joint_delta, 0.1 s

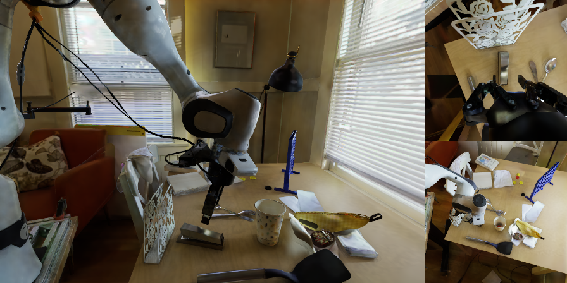R joints -7 14 0 -131 11 132 23, 472 -26 98, -19 17 -97, 60 80 2, 64. Camera 271 -513 428, 39 90 -22, 92 -39 2

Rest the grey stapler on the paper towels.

R510548501493493552503500
